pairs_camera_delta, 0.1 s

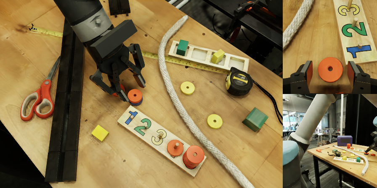R -23 -13 565, 45 74 50, -70 64 -31, 46. Camera 538, -1 -46 -89

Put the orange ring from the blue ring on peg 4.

position x=+2 y=+4 z=+2 rotation rx=-0.1 ry=+0.1 rz=-0.1 grip=-1
